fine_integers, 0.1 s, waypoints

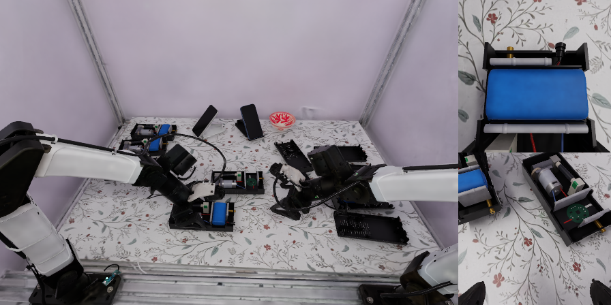R 242 -121 85, 29 67 -68, 92 -40 0, 93. L 198 100 51, -3 -56 -83, -100 0 3, 84. Camera -186 2 643, 74 4 -67, 4 -100 -1
24184,-12108,8476,-21262,-13854,-9229,9296,19832,10047,5056,18793,-18627,5450,8416

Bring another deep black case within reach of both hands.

21940,-8045,8057,-19190,-15978,-8242,9400,21606,7859,4884,18363,-18414,6828,7092
